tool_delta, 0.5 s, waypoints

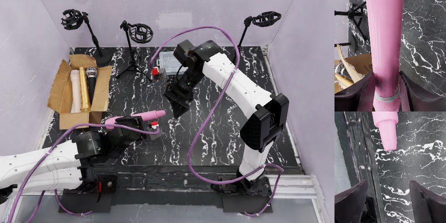R 23 626 362, -55 80 -25, 16 39 91, 59. L -153 671 340, 27 53 80, 22 78 -59, 33. Camera 834, -1 87 49, 100 2 0

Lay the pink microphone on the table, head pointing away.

R530491527504499500501 L522531512504506529467
